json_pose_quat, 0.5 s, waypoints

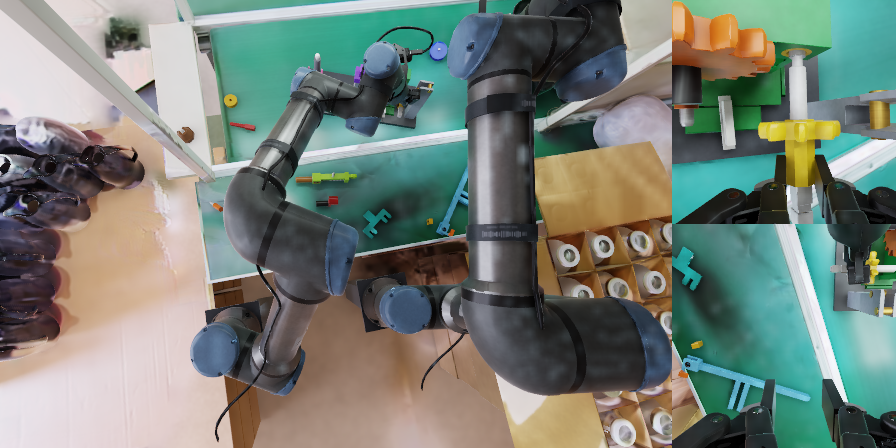R 458 -446 379, 0 1 -100, 95 -31 0, 33. L 593 -378 121, 12 -44 -89, -30 -87 39, 20. Camera 140 -14 994, 13 -11 -99, -18 -98 8
{"right": {"position": [0.458, -0.446, 0.379], "rotation": [0.005, -0.809, -0.588, -0.003], "gripper": 0.033}, "left": {"position": [0.593, -0.378, 0.121], "rotation": [0.216, 0.962, -0.137, 0.092], "gripper": 0.020}}

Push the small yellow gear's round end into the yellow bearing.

{"right": {"rotation": [0.004, -0.809, -0.588, -0.004]}, "left": {"position": [0.597, -0.378, 0.121], "gripper": 0.000}}
